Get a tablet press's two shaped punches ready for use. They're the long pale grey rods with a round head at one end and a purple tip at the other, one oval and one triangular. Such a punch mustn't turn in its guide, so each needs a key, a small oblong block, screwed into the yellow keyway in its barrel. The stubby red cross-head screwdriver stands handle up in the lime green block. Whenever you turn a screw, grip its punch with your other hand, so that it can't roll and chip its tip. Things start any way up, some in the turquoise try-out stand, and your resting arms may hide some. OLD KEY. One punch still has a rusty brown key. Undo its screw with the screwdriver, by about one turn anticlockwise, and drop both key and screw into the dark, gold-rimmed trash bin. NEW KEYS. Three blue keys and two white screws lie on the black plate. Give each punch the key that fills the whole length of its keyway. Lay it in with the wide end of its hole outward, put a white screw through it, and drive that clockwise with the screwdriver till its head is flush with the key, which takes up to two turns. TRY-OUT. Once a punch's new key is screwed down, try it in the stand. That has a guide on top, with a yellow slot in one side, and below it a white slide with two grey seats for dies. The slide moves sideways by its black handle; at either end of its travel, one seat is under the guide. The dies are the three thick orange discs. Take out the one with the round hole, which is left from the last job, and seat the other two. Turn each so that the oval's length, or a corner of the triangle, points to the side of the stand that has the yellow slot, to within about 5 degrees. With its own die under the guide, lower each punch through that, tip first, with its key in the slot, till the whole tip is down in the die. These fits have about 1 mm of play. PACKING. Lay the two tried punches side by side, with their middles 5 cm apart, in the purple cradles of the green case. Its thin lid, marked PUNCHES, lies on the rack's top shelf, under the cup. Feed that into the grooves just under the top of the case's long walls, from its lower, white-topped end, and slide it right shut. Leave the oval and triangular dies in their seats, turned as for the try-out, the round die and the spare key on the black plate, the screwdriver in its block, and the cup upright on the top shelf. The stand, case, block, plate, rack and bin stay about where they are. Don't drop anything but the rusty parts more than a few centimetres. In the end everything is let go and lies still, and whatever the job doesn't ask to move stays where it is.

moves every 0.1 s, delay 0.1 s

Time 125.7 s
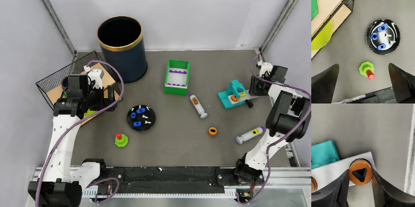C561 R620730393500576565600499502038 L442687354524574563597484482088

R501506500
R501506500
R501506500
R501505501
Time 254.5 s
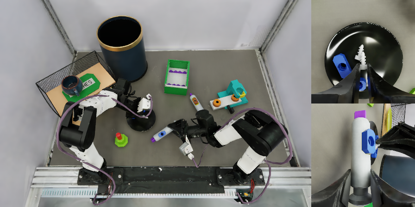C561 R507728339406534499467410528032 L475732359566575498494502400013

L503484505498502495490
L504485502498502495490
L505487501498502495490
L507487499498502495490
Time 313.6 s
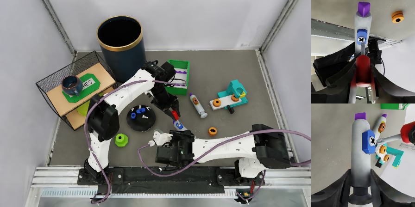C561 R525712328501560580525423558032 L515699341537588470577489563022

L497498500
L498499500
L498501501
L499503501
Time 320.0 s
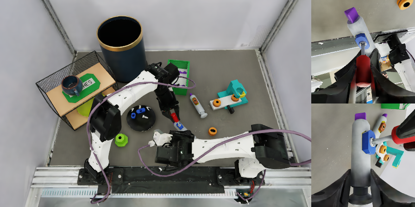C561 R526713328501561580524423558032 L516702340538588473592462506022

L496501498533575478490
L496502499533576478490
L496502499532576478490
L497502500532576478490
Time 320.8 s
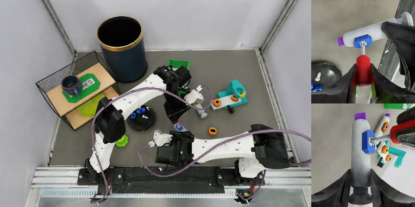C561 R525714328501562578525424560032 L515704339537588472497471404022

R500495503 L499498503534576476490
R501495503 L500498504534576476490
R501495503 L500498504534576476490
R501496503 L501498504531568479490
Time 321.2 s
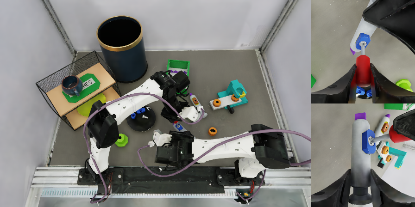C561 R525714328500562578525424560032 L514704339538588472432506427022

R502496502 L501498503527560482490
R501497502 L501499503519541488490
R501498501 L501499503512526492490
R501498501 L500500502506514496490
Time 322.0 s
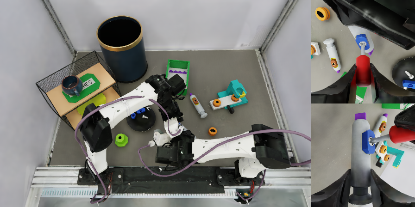C561 R526713328501561579524423559032 L515703340538588472409530472022

L493492504496491503490
L492488505497494502490
L491486505498495502490
R499504499 L492489504498496502490
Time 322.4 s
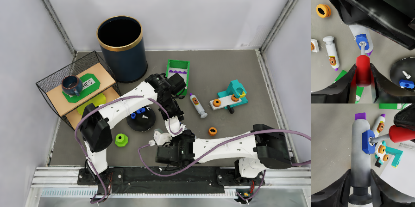C561 R526711329501559581526422556032 L515701340539588473410529467022

R499506497497500499490 L493493502498497502490
R500507497496499498490 L494495502498497502490
R501508496496499498490 L495495502498497502490
R501508496496499498490 L495495502498497502490
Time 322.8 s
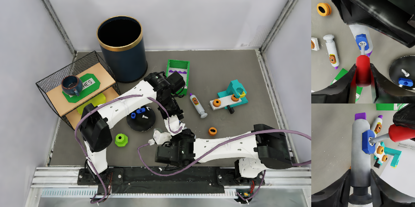C561 R525711329500558582527421556032 L515700340538588473410529467022

R501508496496499498490 L495495502498497502490
R501508496496499498490 L497496502498497501490
R501507497496499498490 L498499502
R501507497496500498490
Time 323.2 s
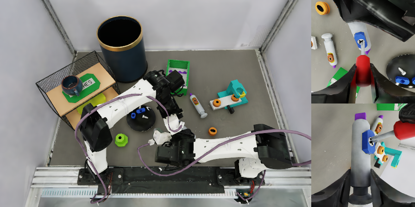C561 R525711329500559581527422557032 L513699340537589472410526464022

R502505498497500498490
R501504499 L502499500
L502499500
L502498500
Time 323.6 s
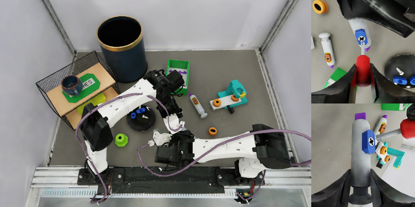C561 R525713328500561579526424559032 L513700341536589472410525463022

L502499500
L502499500
L502499500
L502499500
L493490503500496500490
L485481505500492501490
L477482505499485503490
L470485503498479505490
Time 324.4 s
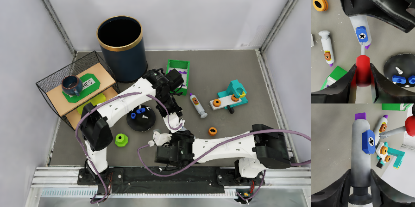C561 R525713328500561579526424559032 L512698343538589473413525458022

L466490498498475507490
L463495496497473509490
L462500497496471510490
L464503500497470509490
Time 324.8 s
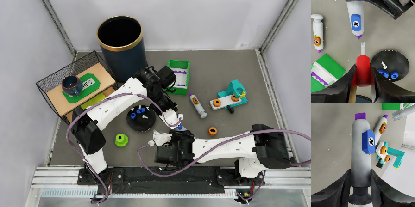C561 R525713328500561579525424559032 L503694342539590479423519439022

L465504502497470509490
L466503502498470508490
L467501503499470507490
L467502503499470507490
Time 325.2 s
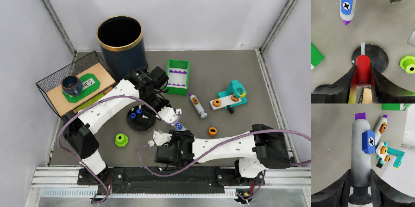C561 R525713328500561579525424559032 L494695342538592486442511419022

L467502503499470507490
L468502503499470506490
L468503503499470506490
L467503502499470506490
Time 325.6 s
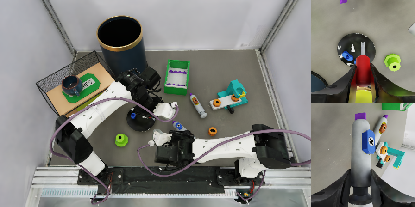C561 R525713328500561579525424559032 L486695342536593493466506406022

L467502503499470506490
L467502503499470506490
L468503502499469505490
L468503502499470505490
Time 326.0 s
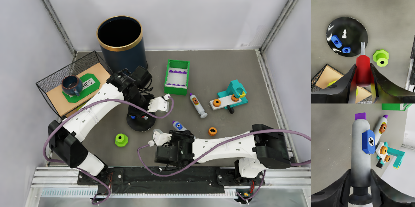C561 R525713328500561579526424559032 L477695343533594500493502400022

R507497505500507504490 L468503501500470505490
R514493510500514509490 L468503502500470505490
R520490515499520514490 L467504502500470505490
R523488516499523517490 L467504502500470504490
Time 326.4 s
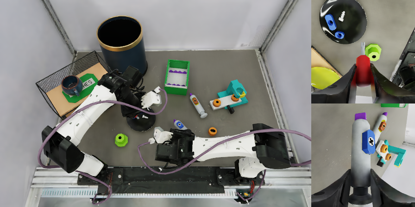C561 R527712331505561579533425557032 L469695343530595506522500402022

R523486514498523520490 L468503502500470504490
R521485512498523522490 L468503502500470504490
R520487511497522523490 L469503502501470504490
R520489510496522523490 L468505501500470504490
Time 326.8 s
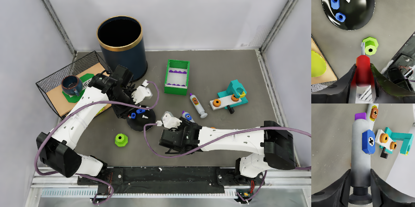C561 R535707337513562577557432545032 L461695344526596512548498413022

R519490509495521523490 L468505501500470504490
R517490509494521524490 L468504501501471504490
R515490508494520524490 L468504501501471503490
R514490508494520525490 L468504501501471503490
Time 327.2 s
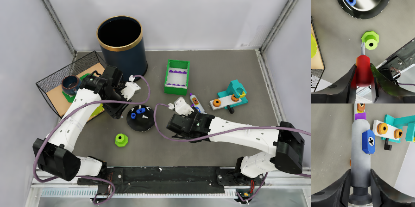C561 R542704342518567572578445531032 L452695344520596517571498430022

R507493503495513519490 L476504501501479503490
R505494502495512519490 L479504501501481503490
R503495502496510517490 L481505501501483504490
R502495503496511518490 L480505501501482504490
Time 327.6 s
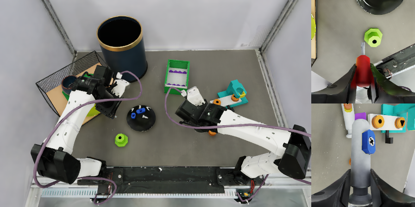C561 R547702344520571567588457520032 L447695344517596520584497446022

R501494502497508515490 L482504501502486504490
R498494501497507515490 L488504501502491503490
R497495500497505514490 L492504501502495503490
R497495501497506514490 L493504501502497503490
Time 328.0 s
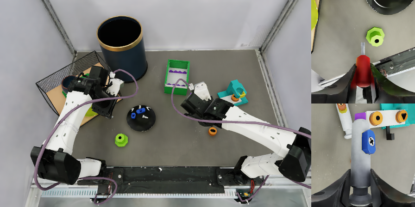C561 R550701346520574564593464512032 L444695344514597522589497455022

R498494502498506514490 L494504501502498503490
R498493502498507514490 L494504501502499504490
R497494501499505514490 L494503501502499503490
R494495500499503512490 L496501502502499502490
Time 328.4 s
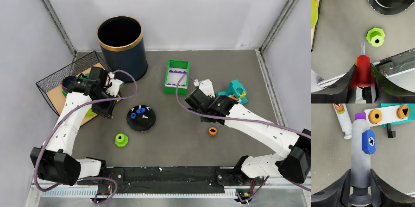C561 R552700348520577561595471506032 L443696344512597523590499456022

R492496498500501510490 L498500502
R490497498500500509490
R491497498500500508490
R491497499500500508490
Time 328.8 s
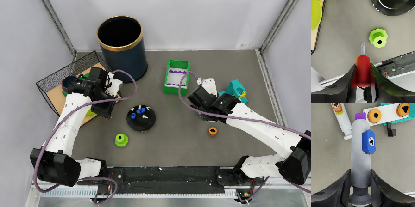C561 R552699348519578560596473505032 L442696344511596524590500457022

R492497499500500507490
R493497500501500505490
R495498501501500504490
R497499502
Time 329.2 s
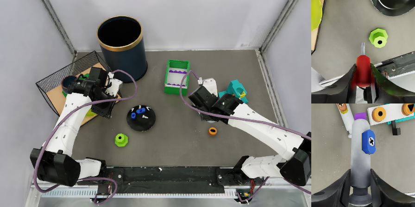C561 R551699347514579560598479505032 L442696344511596524590500457022

R498499502
R499500502
hold
hold
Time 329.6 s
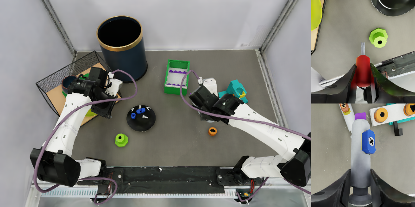C561 R550698347513578561598480505032 L442696344511596524590500457022

hold
R507497504498506504490
R513494509496511510490
R518490513495517515490
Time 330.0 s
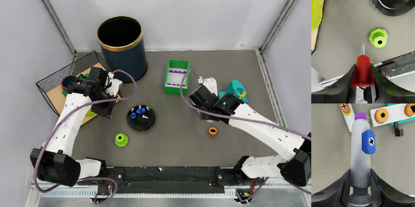C561 R551698349513579560599483501032 L442696344511596524590500457022

R518488512494518518490
R515489509493517520490
R513490506491516521490
R513491505490517521490
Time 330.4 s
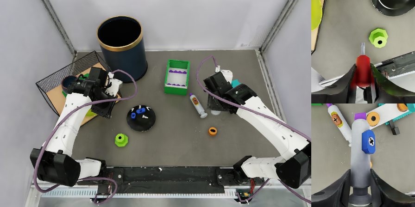C561 R559694355511583555598501479032 L442696344511596524590500457022

R511492505490517521490
R509494506489516521490
R508498506488516521490
R508498506487516522490
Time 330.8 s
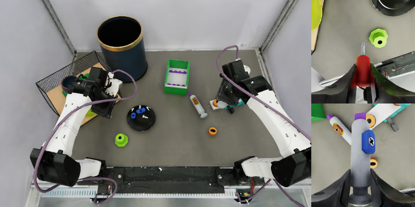C561 R565689359505587549590518460032 L442696344511596524590500457022

R507497506487516522490
R506496506487516522490
R506495506487517523490
R505496505487517523490
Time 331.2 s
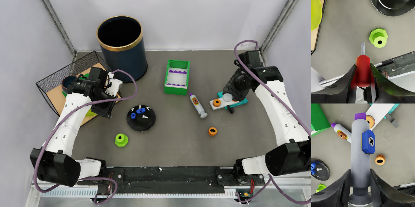C561 R571687364498590543576529442032 L442696344511596524590500457022

R506496505487518523490
R504496505486518523490
R504496505486518523490
R504496505486518523490
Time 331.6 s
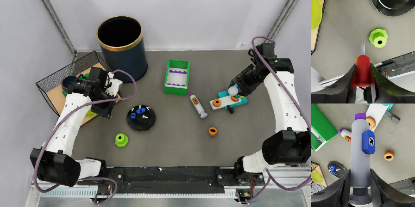C561 R577685368490592537556536425032 L442696344511596524590500457022

R503496505486519524490
R503496505486519524490
R502495505485520524490
R502496505485520524490
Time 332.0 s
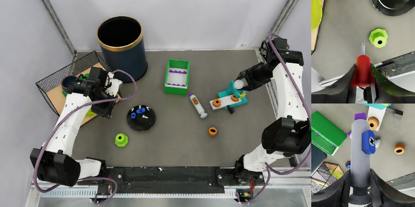C561 R583683372482593532533537413032 L442696344511596524590500457022

R502496505485521524490
R502497505485521524490
R502496505484522523490
R502496506484522523490
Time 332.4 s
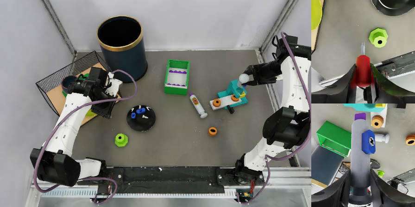C561 R589682377475592529505531405032 L442696344511596524590500457022

R502496506484523523490
R502498505484524523490
R502498505484524523490
R502500506484525523490
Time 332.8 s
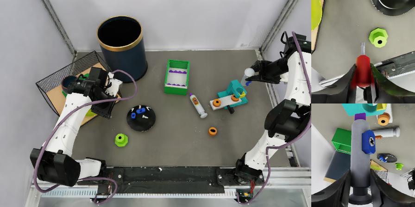C561 R594682381470591527482522404032 L442696344511596524590500457022

R501502507485523522490
R497503504487519519490
R493505500490512516490
R489506498493507514490
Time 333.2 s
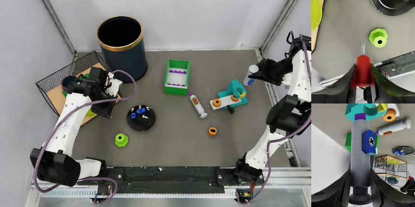C561 R598683384466591526462512408032 L442696344511596524590500457022

R488507496494504513490
R489511496494503512490
R489513496494503512490
R489514496495503511490
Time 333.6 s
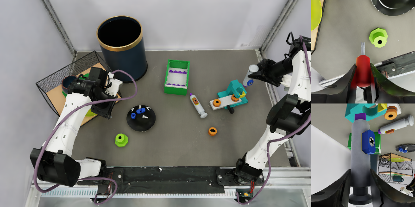C561 R598685384465590526459510409032 L442696344511596524590500457022

R489512496496502511490
R489508496496502510490
R489503496497501510490
R488501495497501510490
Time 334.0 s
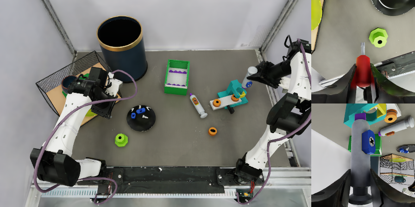C561 R598687384465590525457508410032 L442696344511596524590500457022

R488501494497500510490
R488501494497500510490
R488501493497500510490
R489501493497500509490
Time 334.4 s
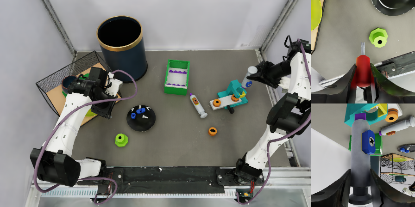C561 R598688384463589525457507410032 L442696344511596524590500457022

R491500494497500507490
R493498496498500505490
R495498497499500503490
R498499498
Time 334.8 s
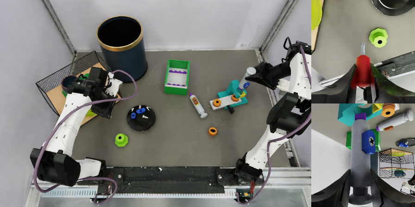C561 R596688383457587524457503410032 L442696344511596524590500457022

hold
hold
hold
hold
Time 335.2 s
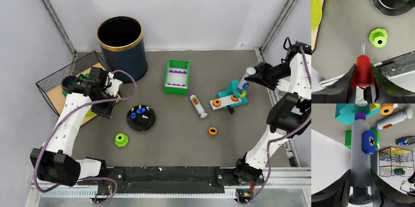C561 R595688383457587523457502410032 L442696344511596524590500457022

hold
R501502500
R502503500
R502503500
R502501501
R502500502
R502500502
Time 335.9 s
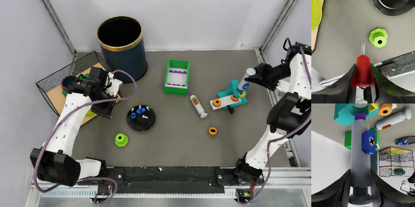C561 R595688383456587523456501410032 L442696344511596524590500457022

R502500502
R502500502
R502500502
R502500502
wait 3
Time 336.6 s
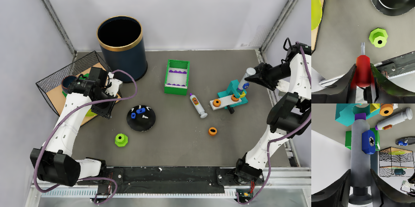C561 R596688383457587523456502410032 L442696344511596524590500457022

hold
R501504501
R502508501
R502513501
R501516500
R500517499
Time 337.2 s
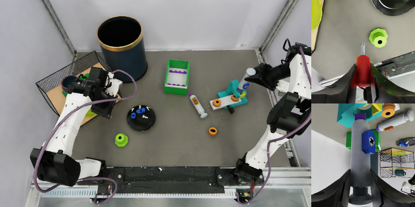C561 R596691383457587523456502410032 L442696344511596524590500457022

R500514500
R500511500
R500509500
R500508499
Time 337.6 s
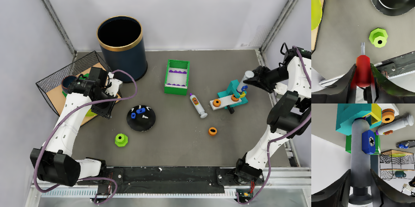C561 R596694384456587523456502410032 L442696344511596524590500457022

R499510498
R500507499
R499503499
hold
